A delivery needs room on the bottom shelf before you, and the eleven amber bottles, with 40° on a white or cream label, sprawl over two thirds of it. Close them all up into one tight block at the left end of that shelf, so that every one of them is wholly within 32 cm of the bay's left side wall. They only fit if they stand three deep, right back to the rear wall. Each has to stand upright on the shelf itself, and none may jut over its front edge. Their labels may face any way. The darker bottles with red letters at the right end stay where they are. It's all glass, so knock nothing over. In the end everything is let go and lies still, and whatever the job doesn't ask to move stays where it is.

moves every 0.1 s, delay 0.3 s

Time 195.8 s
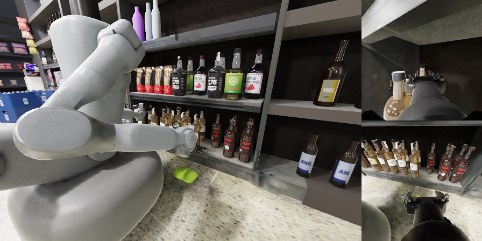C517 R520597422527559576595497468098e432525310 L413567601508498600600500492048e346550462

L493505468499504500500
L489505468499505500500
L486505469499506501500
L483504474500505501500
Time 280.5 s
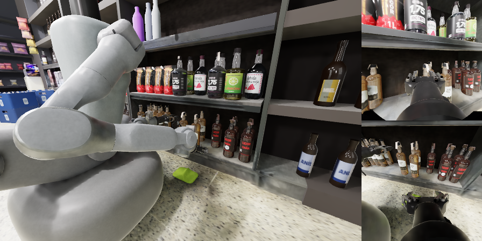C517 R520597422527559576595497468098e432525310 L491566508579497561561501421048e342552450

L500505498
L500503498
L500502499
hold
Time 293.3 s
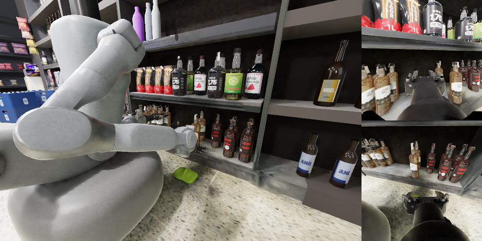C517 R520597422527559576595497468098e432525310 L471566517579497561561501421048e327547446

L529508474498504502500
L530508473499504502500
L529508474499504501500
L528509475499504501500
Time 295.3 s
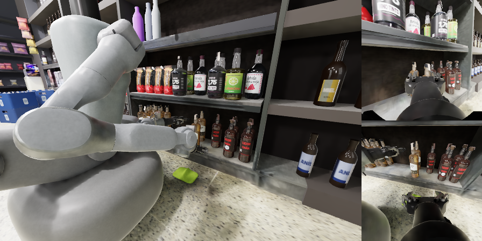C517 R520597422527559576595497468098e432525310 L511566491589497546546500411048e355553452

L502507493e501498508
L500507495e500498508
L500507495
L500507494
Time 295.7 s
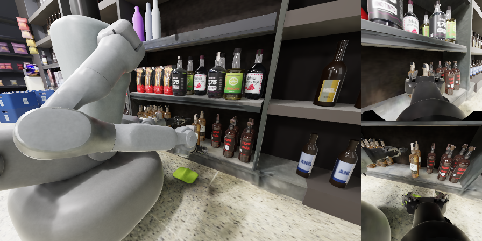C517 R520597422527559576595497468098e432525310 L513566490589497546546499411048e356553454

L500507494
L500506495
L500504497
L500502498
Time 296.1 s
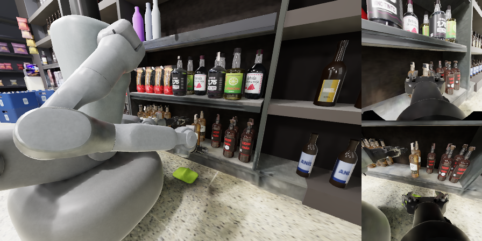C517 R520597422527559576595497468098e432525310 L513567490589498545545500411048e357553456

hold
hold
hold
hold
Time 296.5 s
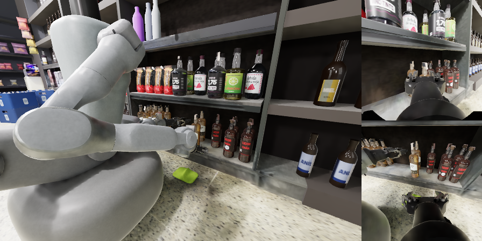C517 R520597422527559576595497468098e432525310 L513568489589498545545500411048e358553455

L510501500500501500500
L519501499
L527500506
L527501510e527495515
L520501511e521494518
L516501508
L514501506
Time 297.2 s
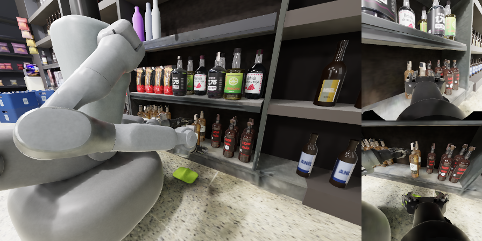C517 R520597422527559576595497468098e432525310 L522569490589499545545499411048e365553456

L513500507
L509500506e509494514
L504499505501501500460e505494517
L501498502502501500460
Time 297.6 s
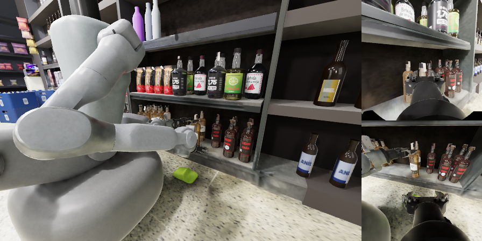C517 R520597422527559576595497468098e432525310 L528569492590499545545500410048e371551461

L500495501500500500465
L500490500500500500473
L500487500500500500473e499495514
L501483501501500499473e500494516
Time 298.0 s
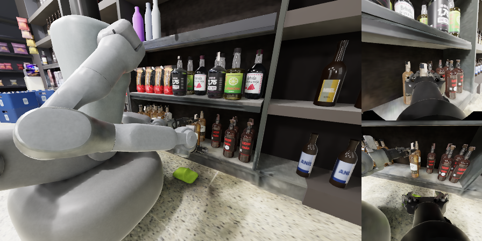C517 R520597422527559576595497468098e432525310 L529569494590499544544500410028e373549465

L503483500502501498490
L504484501501501497490
L504484501501501497490
L504484501501501497490
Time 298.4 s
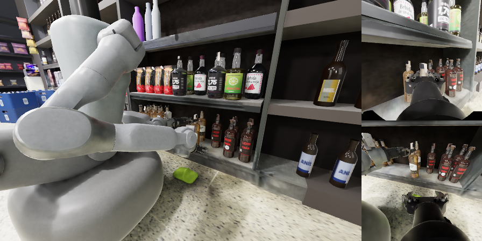C517 R520597422527559576595497468098e432525310 L528569493590502545545501410028e372549467

L504484501501500497490
L504484501501500497490
L504486501501500497490
L503489501
L501494501
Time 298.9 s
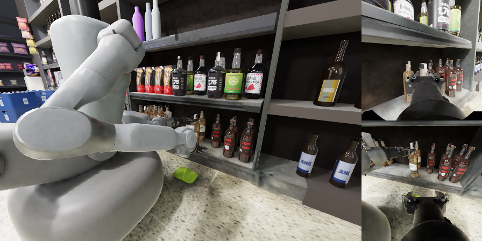C517 R520597422527559576595497468098e432525310 L528568493590501544544501410028e372548468

L500497501
L500498501
hold
hold
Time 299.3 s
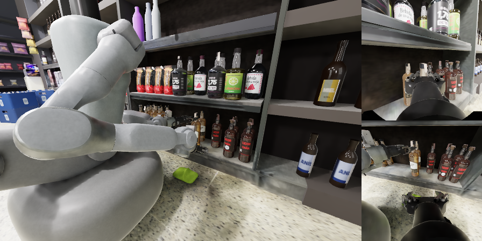C517 R520597422527559576595497468098e432525310 L529566493590499544544501410028e372548468

L493499505
L486500510500499500490
L477502517499497501490
L472504519498496502490
L470503520499496502490
L471501520499497501490e475496510
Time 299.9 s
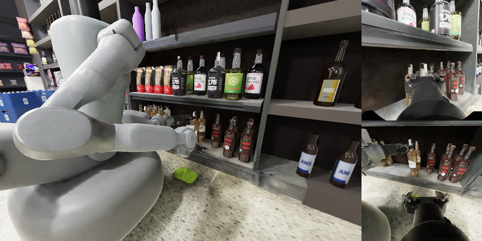C517 R520597422527559576595497468098e432525310 L524565498589499546546501411028e368548470

L471502520499497500490e476495509
L471502519500497500490
L470503518499496500490
L470502520499496500490
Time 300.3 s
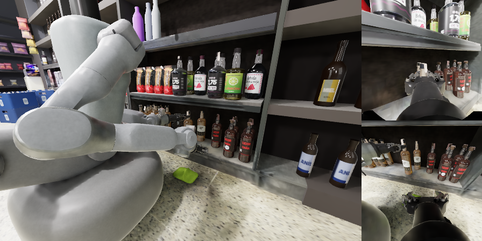C517 R520597422527559576595497468098e432525310 L512565507586500551551501414028e358547473

L470502521500496501490
L470502521500496501490
L470502521499497500490
L470502520499497500490e476496496
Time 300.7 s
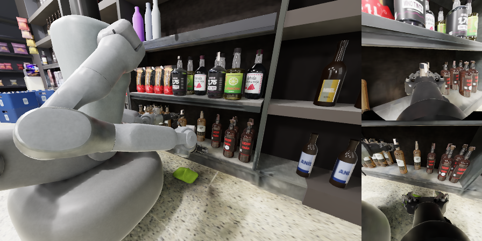C517 R520597422527559576595497468098e432525310 L500565515584500555555501416028e349545475

L470502521500496500490e477497494
L470503520500496501490
L470503521500497501490
L469502522500497500490
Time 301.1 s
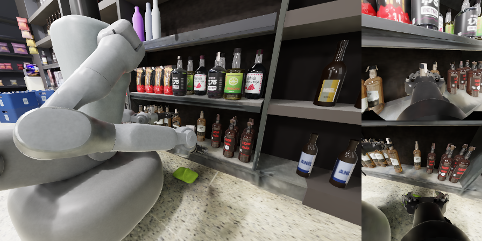C517 R520597422527559576595497468098e432525310 L488565523581500559559500419028e340542475

L469502522500496500490
L470503521499496501490
L470503521499496501490
L469501522500496500490e480493494
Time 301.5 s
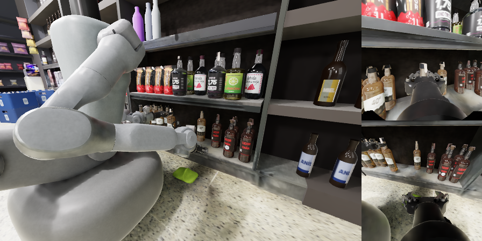C517 R520597422527559576595497468098e432525310 L477565532578500563563501422028e331539475

L469502522500497500490e481494493
L468503522500497501490
L468503523500496501490
L469502522500496501490
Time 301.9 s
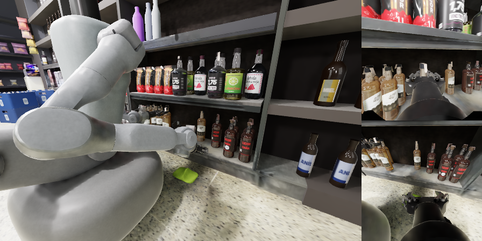C517 R520597422527559576595497468098e432525310 L465565540575500567567500425028e324536475

L470502521500496501490
L469502522500496501490
L469502524500496500490
L468502524500496500490
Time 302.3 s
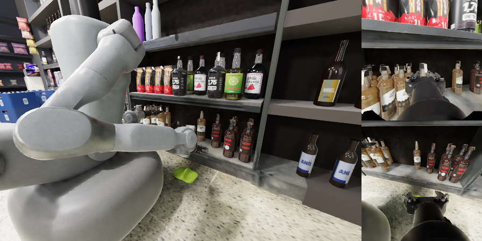C517 R520597422527559576595497468098e432525310 L453565549571500571571500429028e318532475

L468503525500496501490
L468505526500496502490e487492496
L480503517e492497495
L481503516
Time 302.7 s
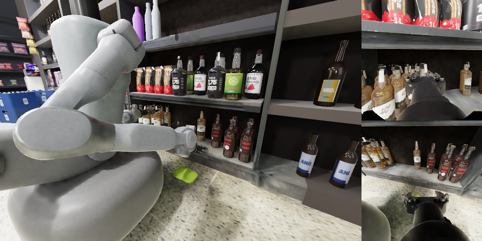C517 R520597422527559576595497468098e432525310 L442564557567500574574500433028e313528475

L481504517499498501490
L478504520500496501490
L482503517500497501490
L485504514
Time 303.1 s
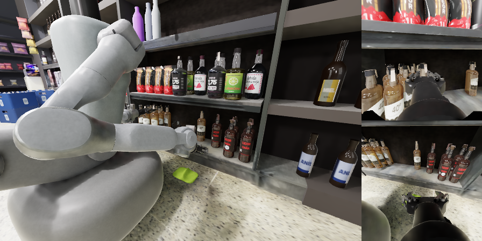C517 R520597422527559576595497468098e432525310 L435565563566500576576500434028e310526475

L486504513e497500496
L489503510500498501490e498502495
L492507506
L495510503
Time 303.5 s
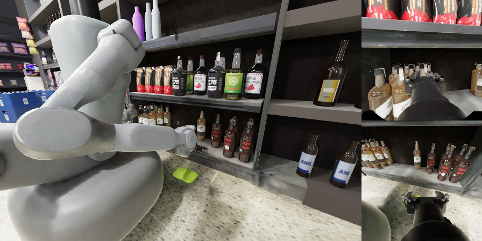C517 R520597422527559576595497468098e432525310 L431565568564500577577500436028e309525475

L495509503
L495509502
L496510502
L496510502
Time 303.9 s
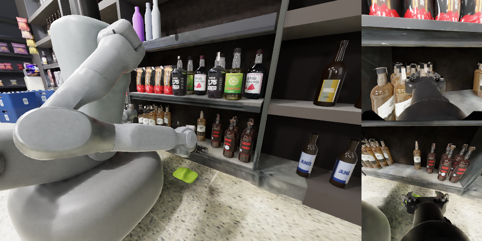C517 R520597422527559576595497468098e432525310 L430567569563500578578500437028e310526474

L496507502
L496502503e500502496
L496502503e499502496
L495503503
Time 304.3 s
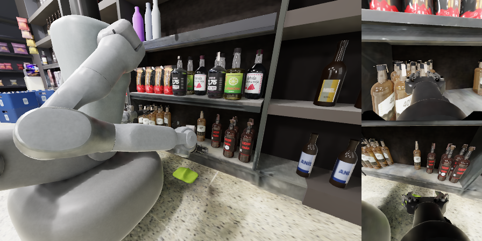C517 R520597422527559576595497468098e432525310 L430569569563501578578500437028e310527473

L495503503
L496503502
L497502501
L498501501
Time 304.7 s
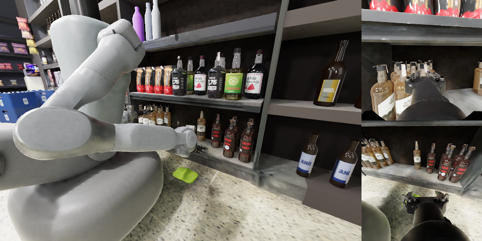C517 R520597422527559576595497468098e432525310 L430569569563500578578500437028e311528473

hold
hold
hold
L500501500500500500521
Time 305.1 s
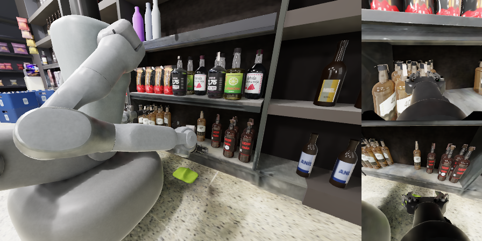C517 R520597422527559576595497468098e432525310 L429569569563501578578500437028e310528473

L499501500500500500521
L493503492500500501518
L488509481499501501505
L484508474
L483506472e483495482
L497505472500502501500e491502482
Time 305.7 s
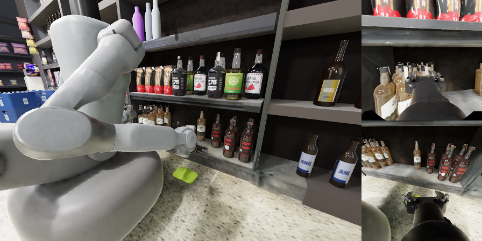C517 R520597422527559576595497468098e432525310 L427567567563499578578500437048e308527471

L511505472500503500500
L522505476499503500500
L528507478498503500500
L533505481499504500500
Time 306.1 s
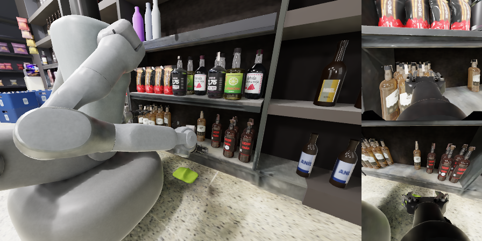C517 R520597422527559576595497468098e432525310 L426566558565497576576501435048e305526467

L533505484499504501500
L533507485499504501500e518517493
L533507484499504501500e519518492
L532507486499504501500
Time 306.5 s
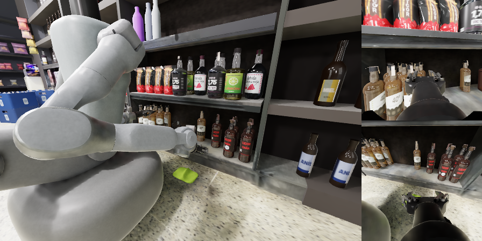C517 R520597422527559576595497468098e432525310 L438566551568497573573501432048e310531465

L533506487499504500500
L534508486499504501500
L534508485499504501500
L534507485499504501500
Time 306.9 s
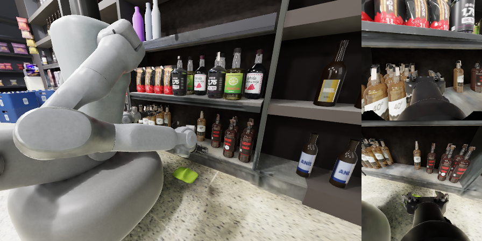C517 R520597422527559576595497468098e432525310 L452566546572497569569500428048e317537464

L534508485499504501500
L534508485499505501500
L534508485499505502500
L534508486499504502500e524511495
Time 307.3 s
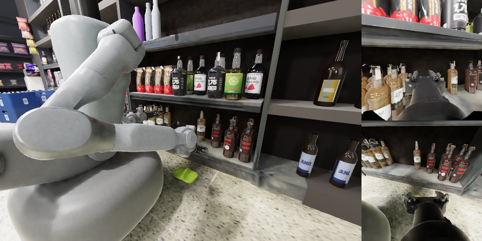C517 R520597422527559576595497468098e432525310 L466566541576497565565500424048e326542465

L535507485499504501500e526512494
L533507487499504501500
L533507487499504501500
L534508485499504501500
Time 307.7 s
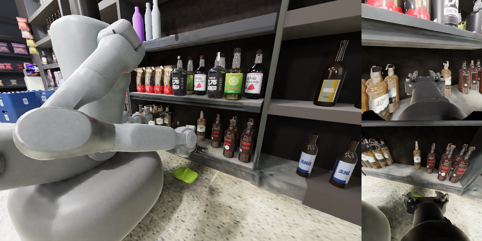C517 R520597422527559576595497468098e432525310 L480566536580497560560501420048e336546465

L535508484499504501500
L535508485499504501500
L535508484499505502500
L534508485499505502500
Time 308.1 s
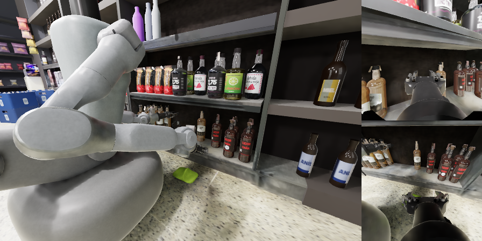C517 R520597422527559576595497468098e432525310 L494566532582497556556500417048e346548465

L534507486500504501500
L535508486500504501500
L533509486499504502500
L520508491499503502500
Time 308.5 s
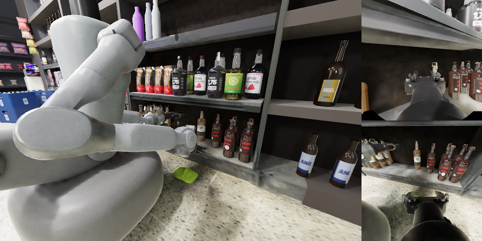C517 R520597422527559576595497468098e432525310 L508566528586497552552500414048e357549466

L517508492e513496510
L518509492500502501500e515494511
L520506490500503501500
L515509493
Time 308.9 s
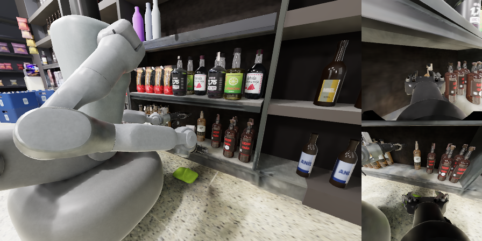C517 R520597422527559576595497468098e432525310 L518567525587498549549500413048e366549467

L508508494
L507507494e505495509
L508507495500502501500e506494512
L509506495
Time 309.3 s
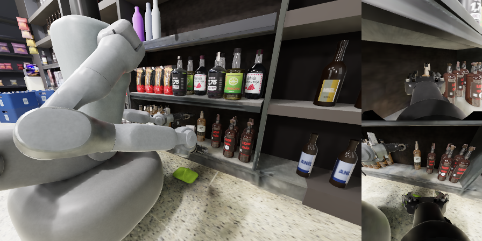C517 R520597422527559576595497468098e432525310 L524566524588497547547500412048e371547470

L507508496
L508507494
L508506495e507495508
L506507495e504494510
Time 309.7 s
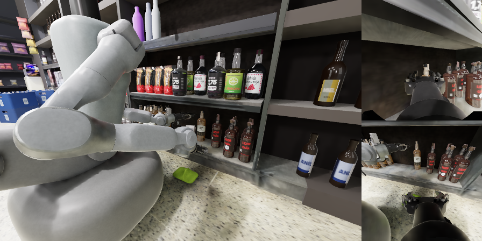C517 R520597422527559576595497468098e432525310 L527567523589497546546500411048e373546473

L503506496
L500508497
L499507497
L499507497
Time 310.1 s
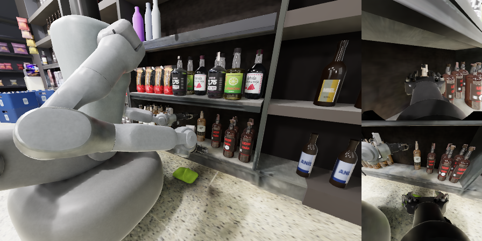C517 R520597422527559576595497468098e432525310 L529566523589497546546500411048e375544475

L499507497
L500505498
L500504499
L500502499
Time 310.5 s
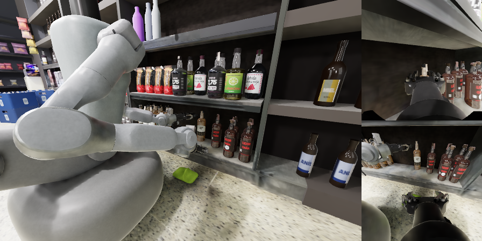C517 R520597422527559576595497468098e432525310 L529567522589497546546500411048e375544475

hold
hold
hold
L510501500500501500500
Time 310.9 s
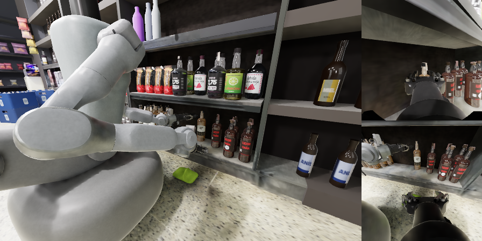C517 R520597422527559576595497468098e432525310 L529568522589498546546500411048e377544475

L520501501500502500500
L527500508
L525502513
L518503513e523488508
L514502512e519487510
L514500509
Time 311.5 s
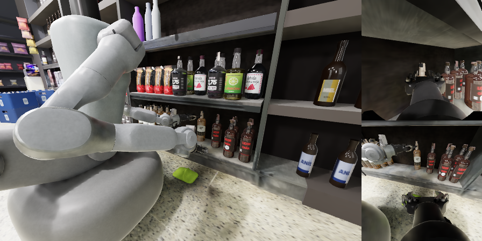C517 R520597422527559576595497468098e432525310 L539569523590498544544500410048e385542475

L513500507
L508500506
L503500505500500501460
L501498503500500500460
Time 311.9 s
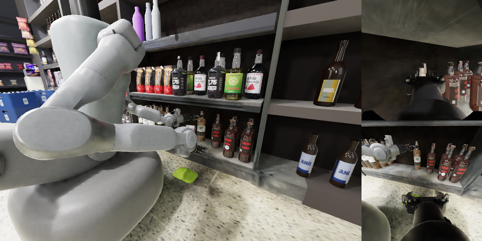C517 R520597422527559576595497468098e432525310 L544569526590498544544500410048e392538477

L501492502500500500465e499494510
L501487501500500500473e497493513
L502483499501501499473
L503480500501501498473
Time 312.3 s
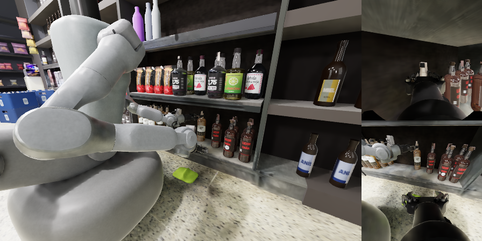C517 R520597422527559576595497468098e432525310 L545570528589500545545499411029e394537478

L504481500501501497490
L505481500501500497490
L505481500502500497490
L506481500502501496490
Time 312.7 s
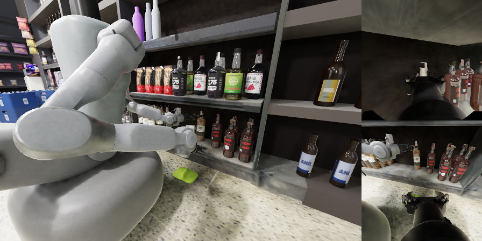C517 R520597422527559576595497468098e432525310 L544570528590502544544500410029e392536480

L506481500501501496490
L505482501501501497490
L505484501501500497490
L503489502
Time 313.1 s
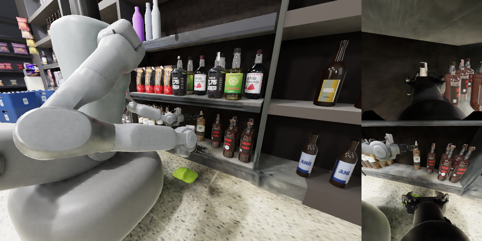C517 R520597422527559576595497468098e432525310 L544570527590502544544501410029e392536480

L501496501
hold
hold
L491499503
